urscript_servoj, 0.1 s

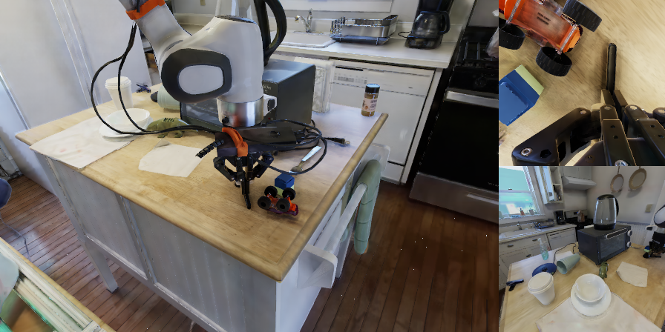R joints -10 21 -19 -134 14 154 -81, 442 -262 19, 0 0 -100, -67 74 0, 7. Camera 14 -551 417, 70 45 -55, 52 -85 -3
servoj([-0.1787, 0.3686, -0.3267, -2.3377, 0.2387, 2.6793, -1.4217])
rq_move(236)

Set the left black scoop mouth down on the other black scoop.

rq_move(149)
